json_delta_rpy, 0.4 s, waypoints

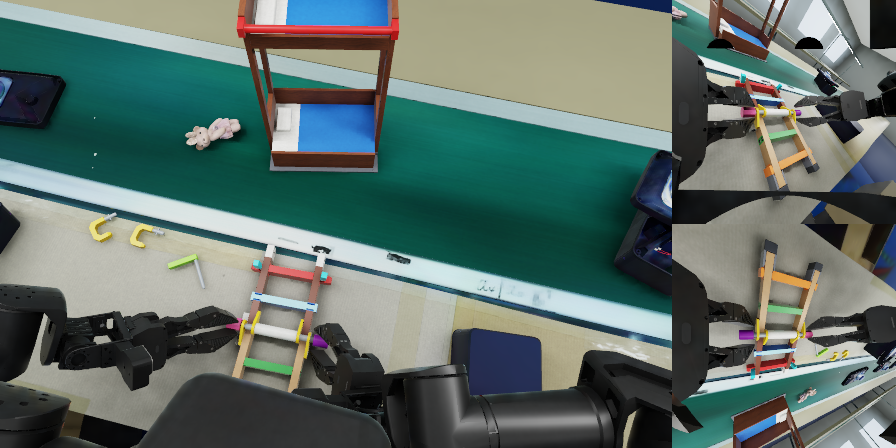R 241 14 39, 40 52 -75, 87 4 49, 38. L 228 186 42, 47 -70 -54, -79 -5 -62, 22. Camera 126 -43 881, 38 10 -92, 25 -97 0

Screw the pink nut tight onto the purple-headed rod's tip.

{"right": {"position": {"x": 0.5, "y": 0.3, "z": -1.4}, "rotation": {"roll": -0.2, "pitch": 0.0, "yaw": 0.1}, "grip": 0.10}, "left": {"position": {"x": 0.2, "y": 0.2, "z": 0.0}, "grip": 0.00}}
